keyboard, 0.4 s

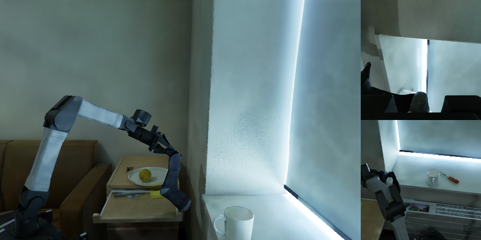R -36 268 982, 90 43 -4, 43 -90 2, 18. Camera 568, 0 14 99, 100 -1 0

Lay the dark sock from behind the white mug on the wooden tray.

> x18
